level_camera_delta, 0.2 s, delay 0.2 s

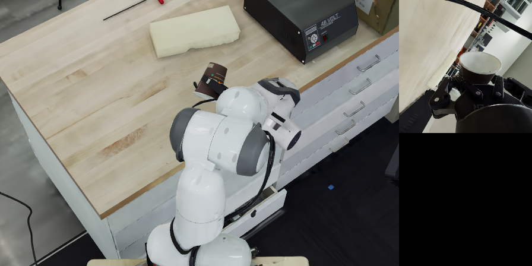R 30 1427 1161, -70 11 71, -45 -83 -32, 76. Camera 1777, 0 83 56, 100 0 0

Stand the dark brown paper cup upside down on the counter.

R579535516571501441499
